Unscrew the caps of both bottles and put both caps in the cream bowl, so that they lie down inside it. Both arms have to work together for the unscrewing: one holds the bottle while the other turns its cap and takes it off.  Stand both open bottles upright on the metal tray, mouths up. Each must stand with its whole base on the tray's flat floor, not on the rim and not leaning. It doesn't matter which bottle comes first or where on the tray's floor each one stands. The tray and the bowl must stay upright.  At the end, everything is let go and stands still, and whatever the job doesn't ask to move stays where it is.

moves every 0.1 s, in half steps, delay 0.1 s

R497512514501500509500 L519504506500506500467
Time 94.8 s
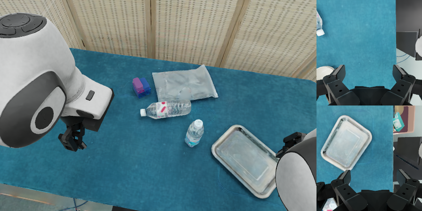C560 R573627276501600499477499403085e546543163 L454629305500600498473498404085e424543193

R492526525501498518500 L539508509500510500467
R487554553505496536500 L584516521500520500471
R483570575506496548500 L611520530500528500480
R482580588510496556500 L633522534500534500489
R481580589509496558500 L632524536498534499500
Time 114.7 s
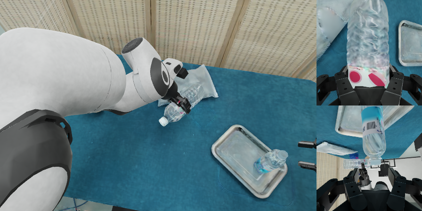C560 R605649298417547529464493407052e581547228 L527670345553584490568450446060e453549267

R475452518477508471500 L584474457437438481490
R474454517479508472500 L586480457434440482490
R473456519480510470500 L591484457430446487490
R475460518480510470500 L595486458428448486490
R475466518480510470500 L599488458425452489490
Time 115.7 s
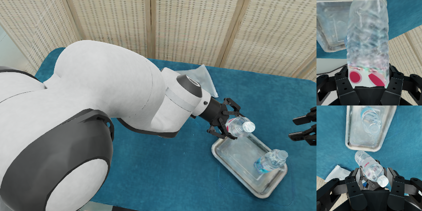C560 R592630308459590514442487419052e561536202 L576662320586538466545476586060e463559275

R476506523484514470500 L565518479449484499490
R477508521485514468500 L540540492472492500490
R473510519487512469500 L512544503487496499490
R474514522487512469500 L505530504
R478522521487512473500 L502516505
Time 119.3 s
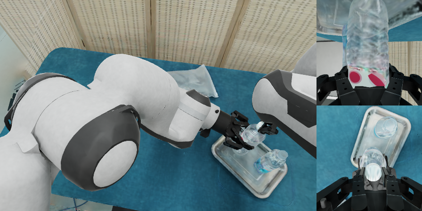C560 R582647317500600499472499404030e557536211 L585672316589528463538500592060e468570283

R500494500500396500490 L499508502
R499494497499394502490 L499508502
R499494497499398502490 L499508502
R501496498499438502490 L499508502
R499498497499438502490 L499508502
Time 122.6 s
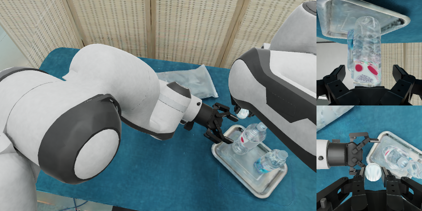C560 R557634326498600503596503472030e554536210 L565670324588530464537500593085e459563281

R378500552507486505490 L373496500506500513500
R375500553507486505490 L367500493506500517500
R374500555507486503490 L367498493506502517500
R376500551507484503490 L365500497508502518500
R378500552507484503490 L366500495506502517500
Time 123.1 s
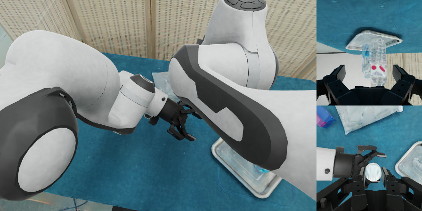C560 R524635338494599508599507487030e549539220 L530670325583545467537500593085e448552273

R377502554507486503490 L367498493507500516500
R376502556507486503490 L366500495507500516500
R375504553506486502490 L363500496506502517500
R378506552506486502490 L366498495506502517500
R378518552506488502490 L369498499506502517500
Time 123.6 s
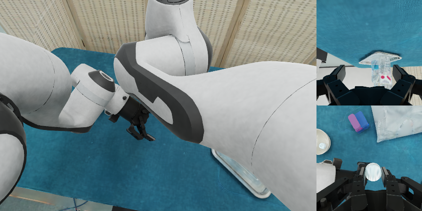C560 R492637350491599513600509501030e542546234 L495670325575559470537500593085e438544263

R378528550507488503490 L367500493506502517500
R384548548507488503490 L366500495506502517500
R389558546506490502490 L365500497508500516500
R395568546504492502490 L368500496508500516500
R395572546506492502490 L368500496506502517500
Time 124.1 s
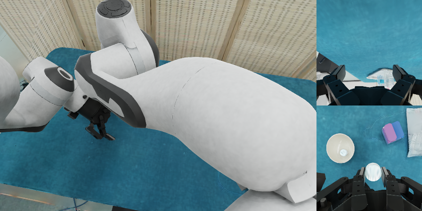C560 R462650360488598516599510512030e530562250 L459670325565572475537499593085e431541256

R398574543506492502490 L368500496506502517500
R397574542506494500490 L366500500506502517500
R401568542504494500490 L372500498507502516500
R405564542504492502490 L377500500507502516500
R433544533504494502490 L413500501504500512500
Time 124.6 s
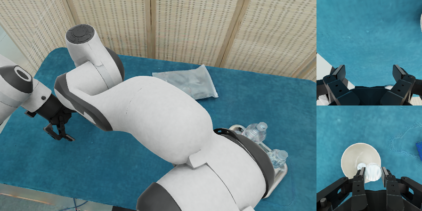C560 R436671369487597519598510520030e517585261 L425670324553582479538500593085e426540253

R457528526 L442500500503500510500
R482504512 L480502501
R493494506 L493502501
R502494505
R501496503
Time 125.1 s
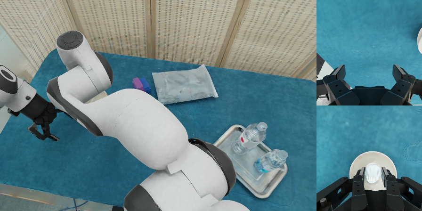C560 R431675372487597521597509521030e511600264 L418670325549585480538500593085e424540252

hold
hold
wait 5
R499512502
R498524504
R496546505
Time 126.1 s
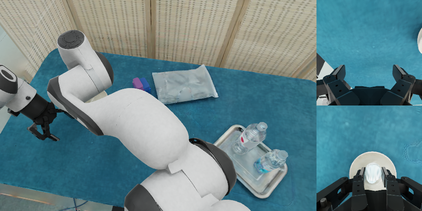C560 R431676372486597520597510521030e511602264 L418670325549585480538500593085e424540253

R495556507
R494554504
R498546504
R499530502
R499520502
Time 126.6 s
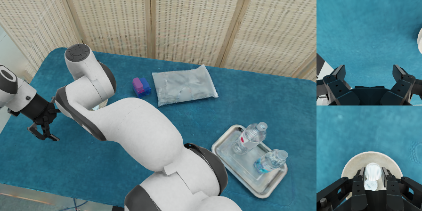C560 R431689373486597520597510521030e510609265 L418670325549585480538500593085e424540253

R499508502500500500514
R499502502500500500511
R500500500500500500511
R500500500500500500506
R501484498
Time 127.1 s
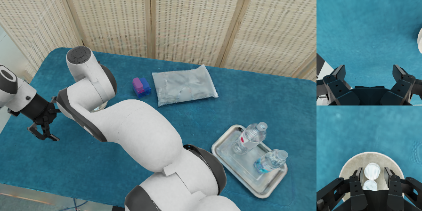C560 R430690373485597520597510521041e510609264 L418670325549585480538500593085e424540253

R503468497
R506430491
R509406489
R510396485
R510400485
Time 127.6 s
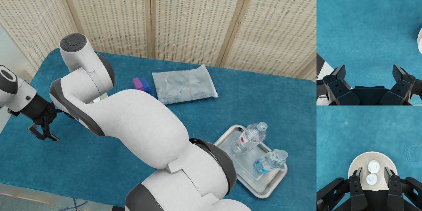C560 R431671372485597520597510521041e512598263 L418670325549585480538500593085e424540253

R509434489
R506456491
R503486497
hold
hold
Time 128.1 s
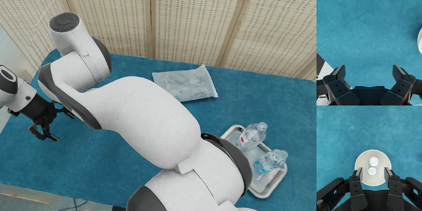C560 R433660370485597520597510521041e514589262 L418670325549585480538500593085e424540253

hold
hold
hold
hold
hold
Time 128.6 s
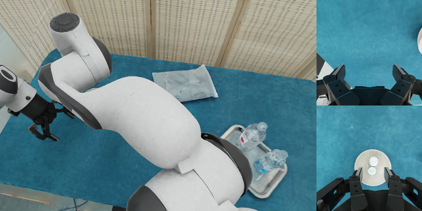C560 R433660370485597520597510521041e514589262 L418670325549585480538500593085e424540253

hold
hold
hold
hold
hold
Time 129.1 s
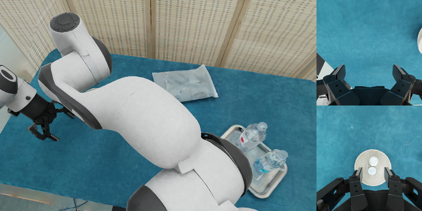C560 R433660370485597520597510521041e514589262 L418670325549585480538500593085e424540253

hold
hold
hold
hold
hold
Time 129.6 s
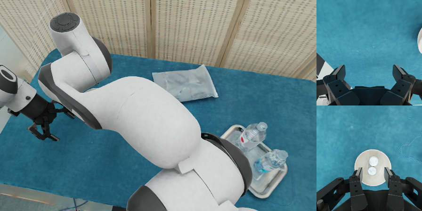C560 R433660370485597520597510521041e514589262 L418670325549585480538500593085e424540253

done
